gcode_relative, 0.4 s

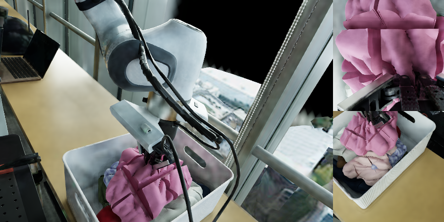R 560 -126 167, -3 -1 -100, -8 100 0, 9. Camera 293 -411 554, 61 63 -48, 78 -58 22

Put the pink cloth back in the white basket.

G91 G1 X0.5 Y0.1 Z-1.8 A-0.2 B0.4 C-0.2 S51.9
